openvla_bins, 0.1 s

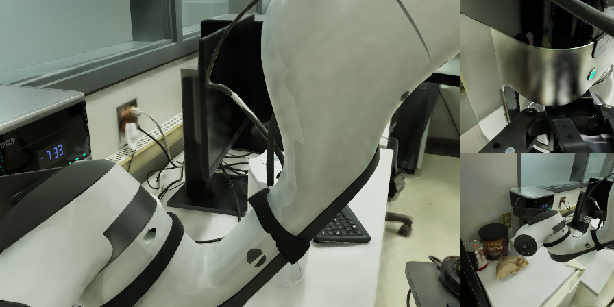R -261 120 581, -37 -1 93, 92 -16 36, 31. Camera 522, 0 -93 -38

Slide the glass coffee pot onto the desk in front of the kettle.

131 128 127 128 128 128 0
